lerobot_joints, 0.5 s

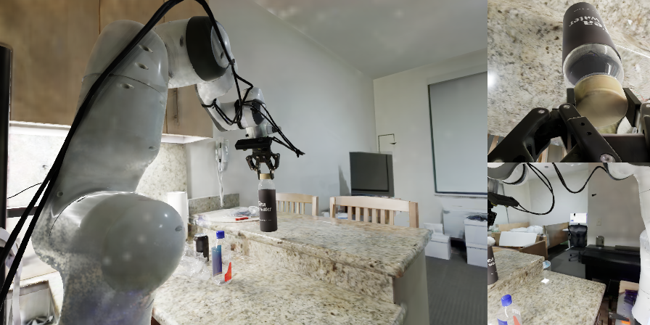R joints 9 11 14 -94 -5 125 8, 658 264 538, 32 11 -94, -31 95 0, 49. Camera -87 -350 569, 71 70 3, 70 -71 -4
{"j1.pos": 9.0, "j2.pos": 10.9, "j3.pos": 14.5, "j4.pos": -94.4, "j5.pos": -4.7, "j6.pos": 125.3, "j7.pos": 8.1, "grip.pos": 56}

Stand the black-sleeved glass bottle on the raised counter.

{"j1.pos": 13.2, "j2.pos": 31.0, "j3.pos": 13.4, "j4.pos": -63.3, "j5.pos": -10.0, "j6.pos": 113.0, "j7.pos": 11.2, "grip.pos": 11}
